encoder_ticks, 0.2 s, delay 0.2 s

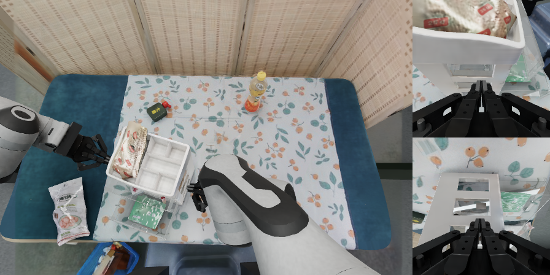R joints 22 -11 13 -161 107 153 0, 340 15 162, 24 65 -72, -94 34 -1, 1. L joints 16 14 6 -125 -35 103 105, 440 282 169, -23 -67 -70, -95 33 0, 2. Camera 203 -28 869, 40 -1 -92, -5 -100 -1
2301,1919,2193,222,3270,3794,2044,1,2229,2210,2112,626,1647,3217,3240,2

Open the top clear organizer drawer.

2312,1860,2192,161,3163,3706,2062,0,2252,2169,2138,561,1695,3218,3293,0
